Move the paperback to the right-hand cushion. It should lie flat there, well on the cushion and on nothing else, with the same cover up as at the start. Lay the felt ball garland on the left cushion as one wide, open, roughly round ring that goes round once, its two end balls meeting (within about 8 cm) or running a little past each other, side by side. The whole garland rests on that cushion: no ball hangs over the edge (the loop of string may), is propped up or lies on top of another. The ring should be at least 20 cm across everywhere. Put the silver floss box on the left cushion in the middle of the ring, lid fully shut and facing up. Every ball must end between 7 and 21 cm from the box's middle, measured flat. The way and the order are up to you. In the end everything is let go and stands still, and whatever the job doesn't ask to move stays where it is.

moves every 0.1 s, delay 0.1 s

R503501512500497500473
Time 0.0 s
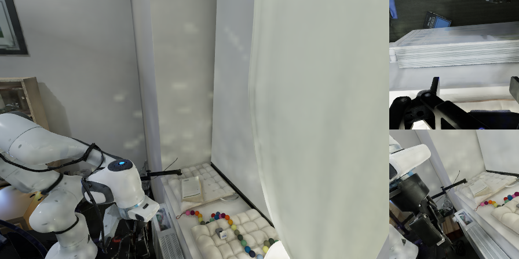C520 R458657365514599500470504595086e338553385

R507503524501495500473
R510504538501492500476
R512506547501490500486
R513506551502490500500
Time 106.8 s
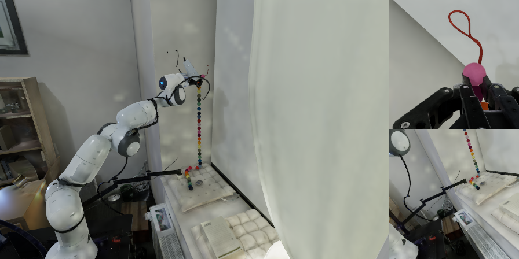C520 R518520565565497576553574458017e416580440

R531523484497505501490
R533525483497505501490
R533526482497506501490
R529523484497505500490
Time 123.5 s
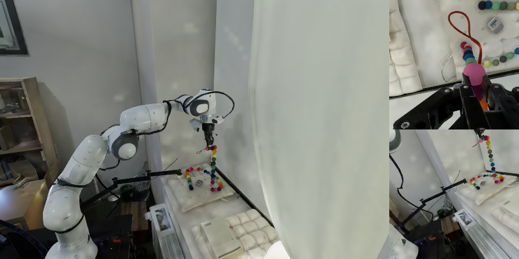C520 R525619493506600505481496598017e423576427

hold
hold
hold
hold
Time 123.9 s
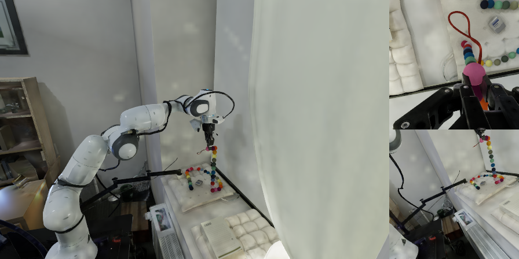C520 R525619493506600504481497598017e423576427

hold
hold
hold
hold
hold
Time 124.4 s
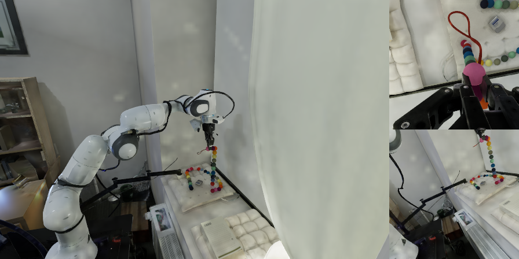C520 R526619493507600504481497598017e423576427

hold
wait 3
R492504497499501501490
R485507493499502502490
R476511488498505503490
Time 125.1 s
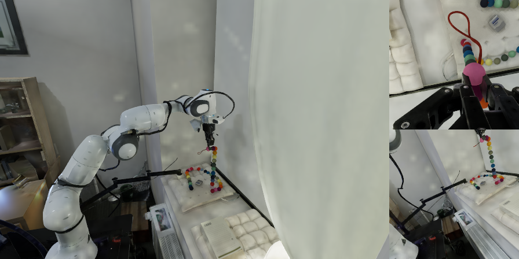C520 R526620493507600505481497598017e422576426

R468512483498507504490
R461514480498509505490
R457516479498510505490
R455519480499511505490
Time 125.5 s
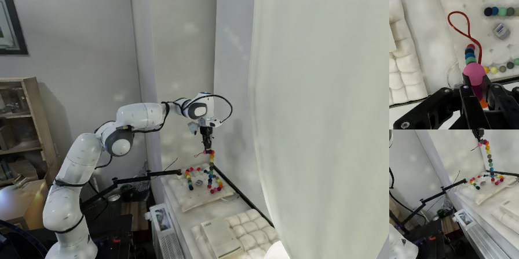C520 R520624489504600502484499599017e418570423

R455522481499511505490
R455524482499511505490
R456525483500512505490
R457526485500512505490
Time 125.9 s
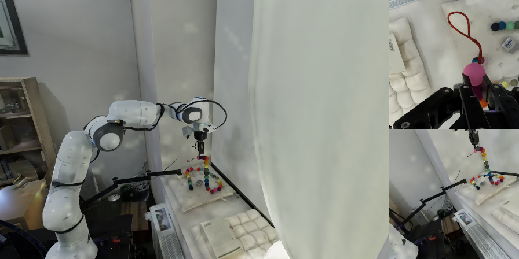C520 R510630484500600498491502600017e411562419

R458526487500512505490
R460526488500513505490
R461526490500513505490
R461526493500513505490
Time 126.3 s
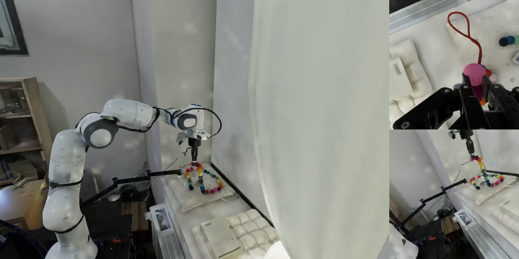C520 R500639479495600495500505600017e405558416

R462526495500513505490
R464524498500513505490
R467521501501512504490
R472516502501510503490
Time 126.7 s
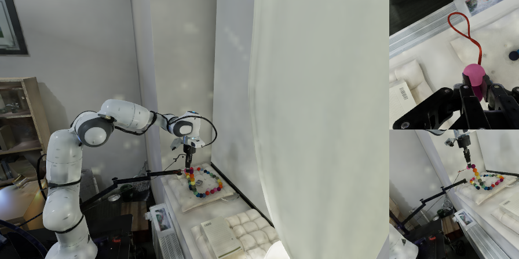C520 R491649476490599493508507599017e402556414

R476512504501509502490
R480508504501508502490
R483505505501508502490
R486503506502507502490
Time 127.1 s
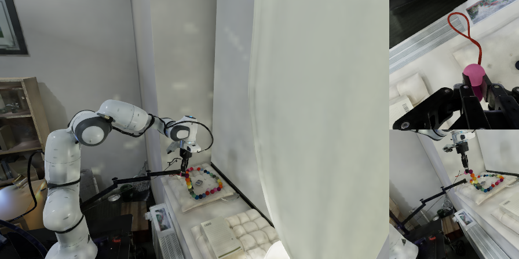C520 R485654476487599493513509599017e400555413

R489501506502507501490
R490501506502506501490
R489501506502506501490
R489501507501506501490
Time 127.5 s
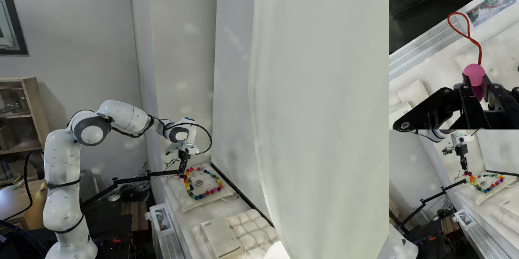C520 R483656475486599493516509598017e399555413

R490500507501506501490
R492498507502505501490
R494496507502505501490
R496495506502505500490
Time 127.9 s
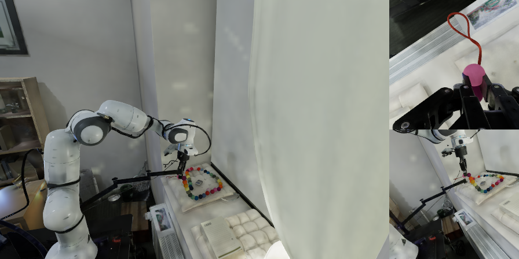C520 R481658475485599492517510598017e399555413

R496495506502505500490
R496495506502504500490
R497495505502503500490
R498497504
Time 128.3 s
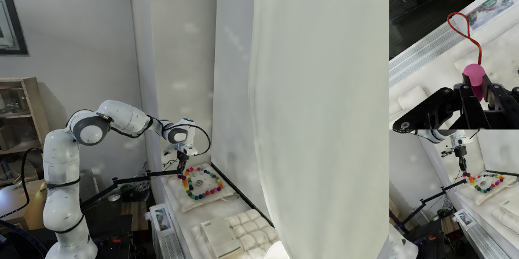C520 R481657476485599494519509598017e398554413

R499499502
hold
hold
hold
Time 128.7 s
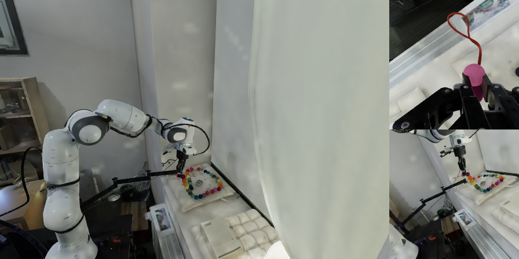C520 R480656477485599495521508598017e398554413

hold
hold
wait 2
R501502502501503501490
R501504504502506502490
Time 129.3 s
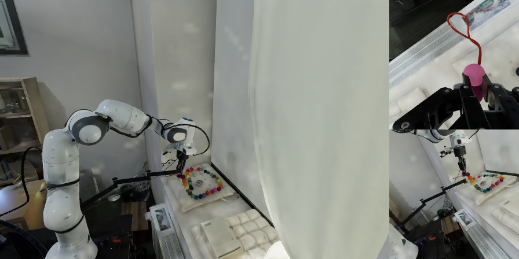C520 R480656477485599495521508597017e398554413

R501507507504510503490
R501511510506513504490
R501514513507516504490
R501517514507519505490
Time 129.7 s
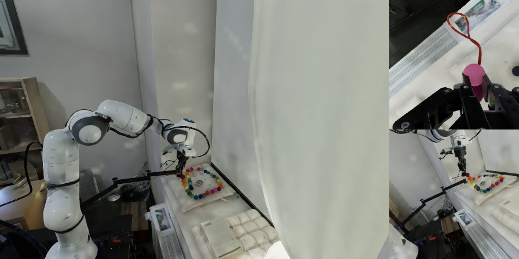C520 R479657479482598502530504595017e398554413

R499518514506521505490
R498518514505522505490
R496517514504522504490
R494517515503522504490
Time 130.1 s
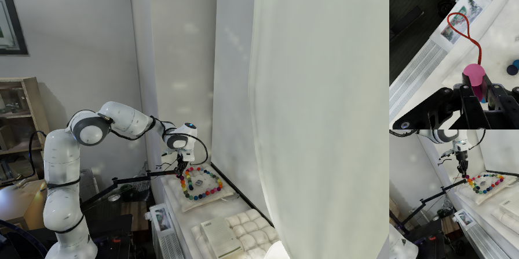C520 R478662484479597512549500587017e399555413

R493516515502522504490
R491516517502522504490
R491516519502523504490
R492516520503523504490
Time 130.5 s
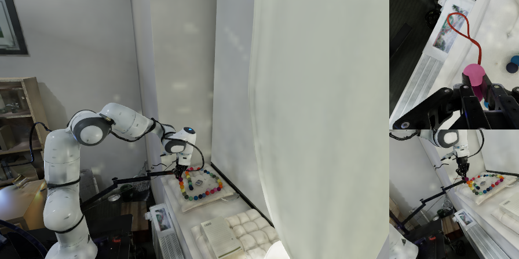C520 R477666488479596520567499574017e399555413

R494516519503522503490
R495516519503522503490
R496515519503522503490
R496515520503522503490
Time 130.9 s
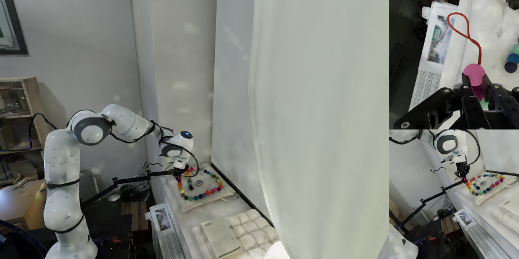C520 R475670492482595527583499556017e399555414

R497516521503522503490
R497517522503522503490
R498519523504522502490
R499520524505522502490
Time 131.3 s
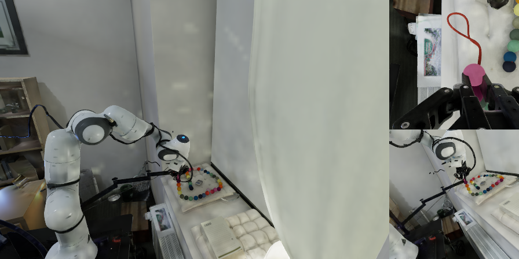C520 R475674497488593534593499536017e399555415

R500521524505522502490
R500521524505522502490
R500527528504522502490
R499533533502522502490
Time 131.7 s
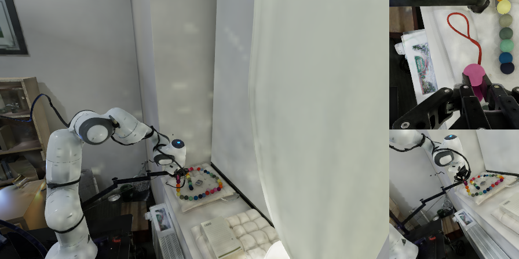C520 R475679503496591541599499513017e400556418

R498527527501515502490
R496531529500511502490
R497532530499508502490
R498532531499508501490
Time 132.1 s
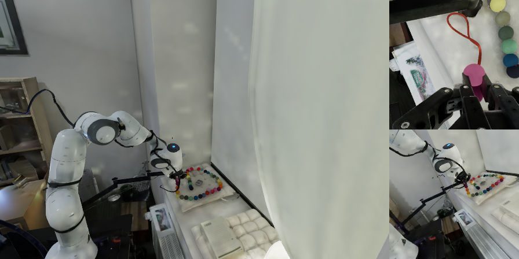C520 R474688509502591541600499496017e402559423

R500524527499505501490
R501523525497503501490
R503521522494501502490
R504521520493500502490
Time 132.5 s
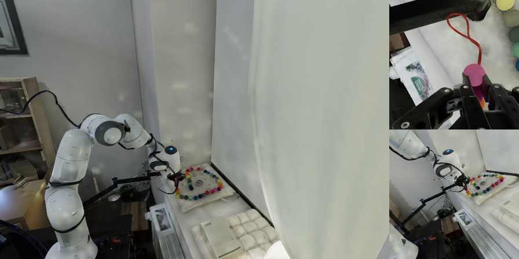C520 R472695514504592539599500490017e404563428

R502520521493499502490
R500518520494499502490
R500517517492498503490
R501515514491498503490
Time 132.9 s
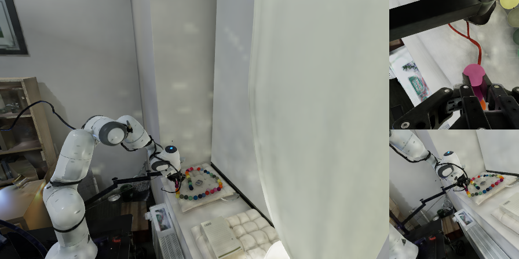C520 R472699517506594534599498488017e404566433

R501515512490498504490
R501513510492498503490
R501512509492498503490
R501513508491498503490
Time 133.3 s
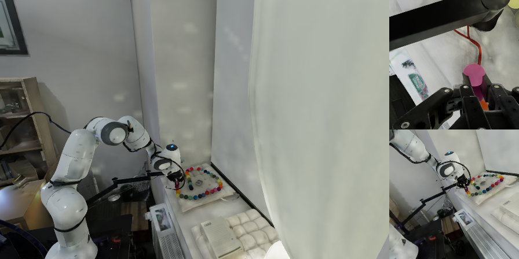C520 R471702519505596527599499488017e404568437

R501511507492498503490
R501509506494498503490
R501507505496498502490
R501506504497498502490
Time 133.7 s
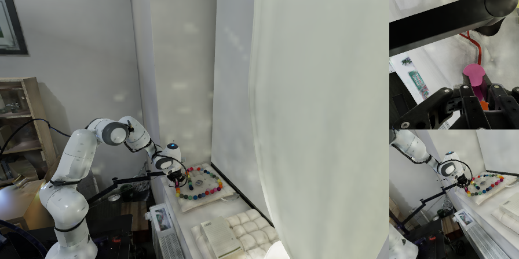C520 R471703520504597523599499488017e403570440

R501506503497498502523
R500505504497498502523
R501505504497498502523
R501504503498499501515
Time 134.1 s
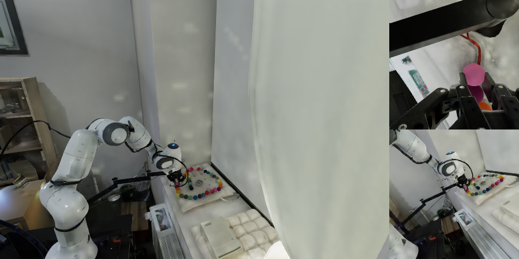C520 R471704520503598522599500489029e404570440

R501502502499499501506
R501501500
hold
hold
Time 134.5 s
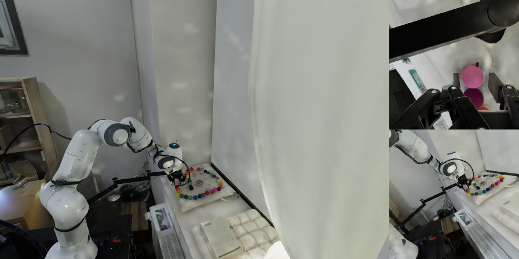C520 R472705521502598520600500490040e404572441

R499499498
R499499499
R499499499
R499499499
R498499499
R498499499
R498499500
R498499500
R498499500
R498499499
R499499499
R499499499
R499499499
R499499499
R499499499
R499499499
R499499499
hold
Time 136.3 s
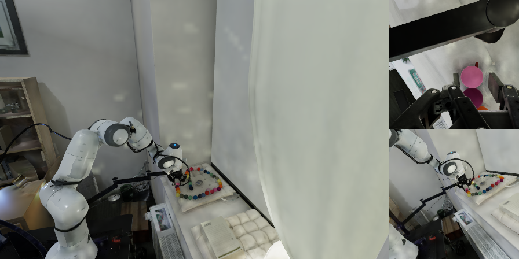C520 R472705521501598520600501490040e405571441

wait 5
R501489498
R502477497
R507465498501499500462
R512458499502497501462
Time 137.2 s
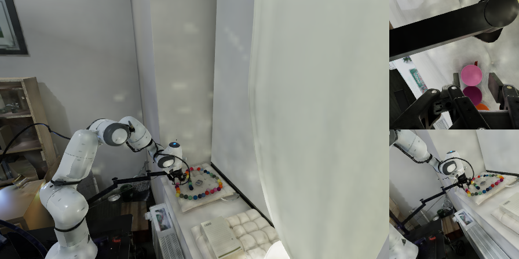C520 R472702521501598521600501491039e404570440

R523467507505494502465
R533480515507491504475
R541493525509489505485
R533502525507492505495
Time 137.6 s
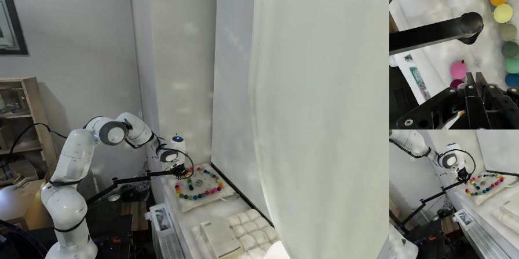C520 R477691521498597524600502498004e405567435

R536508532508491505500
R537511537509490506500
R542511543511489506500
R537510537510492506498
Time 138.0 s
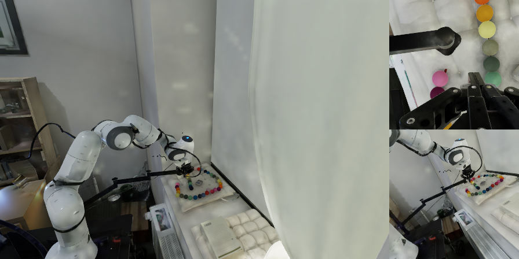C520 R486689526492595529599506509001e412573436

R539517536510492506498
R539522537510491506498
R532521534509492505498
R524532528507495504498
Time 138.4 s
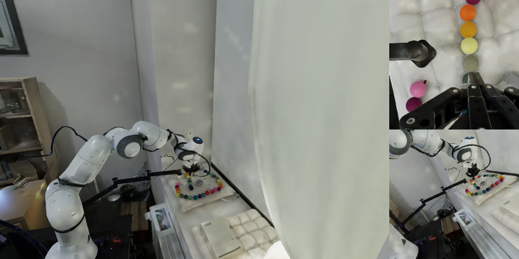C520 R495691532484592535598510519001e421583438

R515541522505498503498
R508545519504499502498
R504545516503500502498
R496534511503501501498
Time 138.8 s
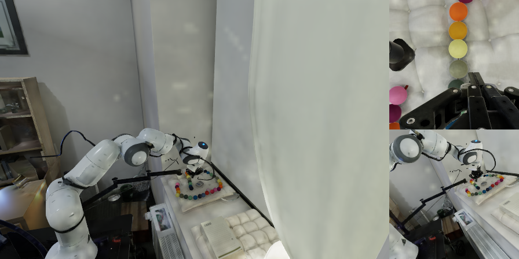C520 R498700535480591536597512523001e426593440

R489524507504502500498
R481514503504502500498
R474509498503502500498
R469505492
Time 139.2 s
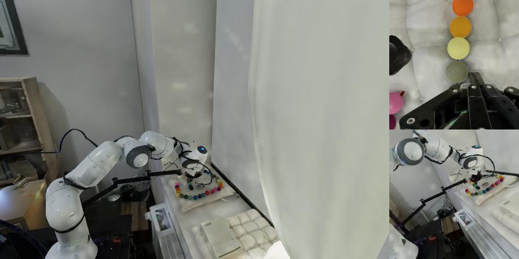C520 R495706536479591537596512524001e427595441

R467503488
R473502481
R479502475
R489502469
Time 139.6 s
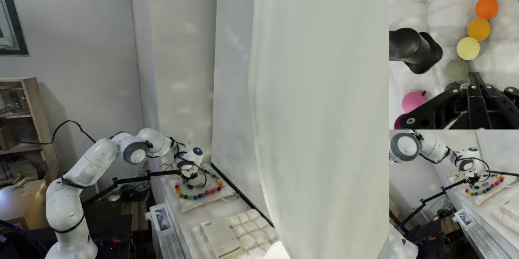C520 R488707533479590537596512525001e425589439

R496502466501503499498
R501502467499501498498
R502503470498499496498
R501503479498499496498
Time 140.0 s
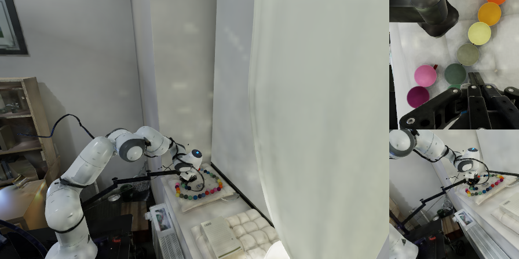C520 R487706523479591537596512525001e423584435

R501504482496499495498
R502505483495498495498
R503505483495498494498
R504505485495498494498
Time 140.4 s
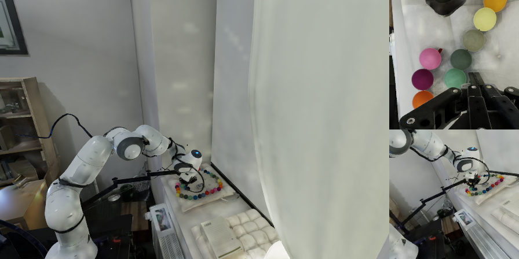C520 R487706518480592534596510528001e423581434

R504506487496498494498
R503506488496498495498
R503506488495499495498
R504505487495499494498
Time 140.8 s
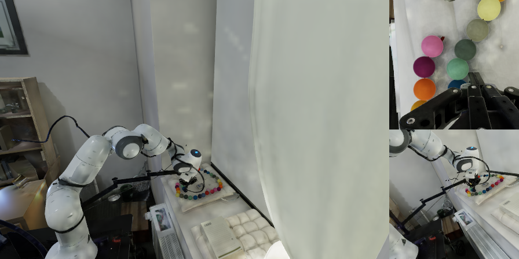C520 R488706515482593531595509530001e422580433

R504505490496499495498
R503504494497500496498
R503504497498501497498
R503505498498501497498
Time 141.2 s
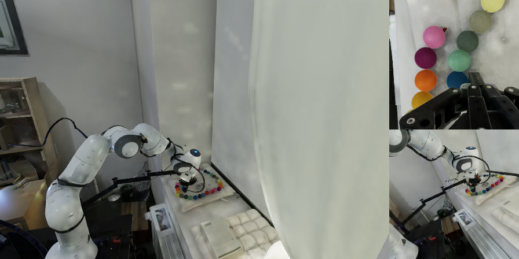C520 R488706513483594529594507532001e421579433

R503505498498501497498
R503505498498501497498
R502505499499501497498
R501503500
